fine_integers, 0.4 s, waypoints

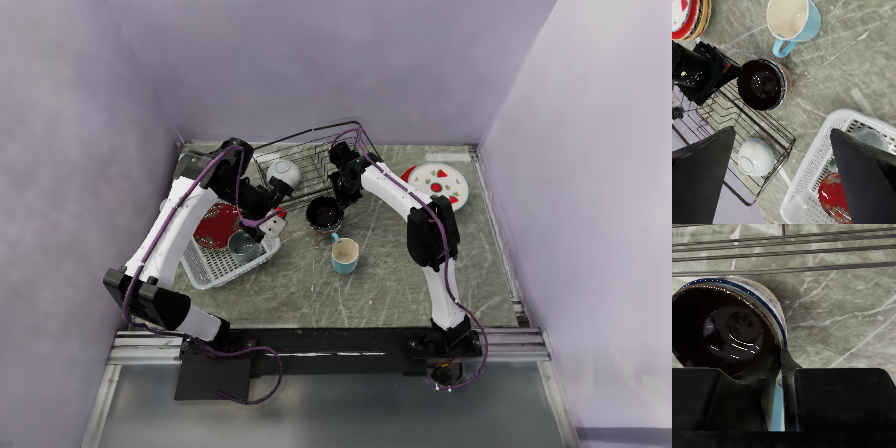R 404 -31 104, 33 23 -92, 32 -94 -12, 6. L 257 124 285, -1 -66 -75, -71 53 -46, 91. Camera -178 3 969, 51 -2 -86, -1 -100 1
40426,-3056,10350,-28797,-4390,-5530,576,25670,12437,28450,10278,-24939,9382,9086

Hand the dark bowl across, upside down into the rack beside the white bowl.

39337,-3385,13561,-28673,-4593,-5526,0,25667,12438,28447,10285,-24926,9354,9136
